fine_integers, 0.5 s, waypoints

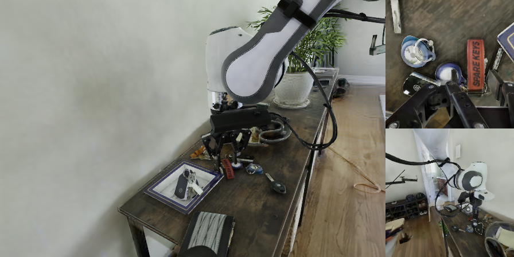R 624 -33 31, 0 -1 -100, 71 70 -1, 43. Camera 380 452 396, 53 -73 -43, -83 -56 -8
62394,-3290,3117,-12142,-28970,141,4318

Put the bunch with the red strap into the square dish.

62787,-3202,2831,-11938,-29045,34,4331
